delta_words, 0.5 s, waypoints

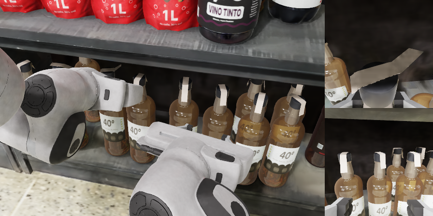R 89 487 484, 37 33 87, 92 0 -39, 64. L -127 491 658, 27 52 81, 95 0 -32, 29. Camera 719, 0 65 76, 100 0 0

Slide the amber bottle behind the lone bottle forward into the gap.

R right 0 ccw 1 close 1 L left 4 down 4 away 2 ccw 1 close 29
